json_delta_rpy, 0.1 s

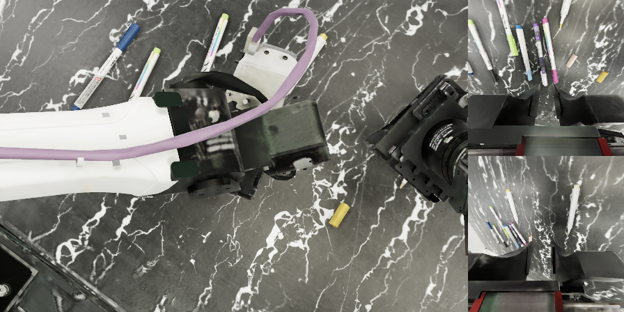R 393 -59 84, 32 37 -87, -2 -92 -40, 38. L 275 84 58, 32 11 -94, 25 -97 -3, 26. Camera 178 -4 760, 15 12 -98, 58 -82 -2

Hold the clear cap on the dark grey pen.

{"right": {"position": {"x": -2.5, "y": 2.9, "z": -0.3}, "rotation": {"roll": 1.7, "pitch": 0.0, "yaw": -0.2}}, "left": {"position": {"x": -0.9, "y": 0.7, "z": -3.6}, "rotation": {"roll": 0.0, "pitch": -0.1, "yaw": 1.0}}}
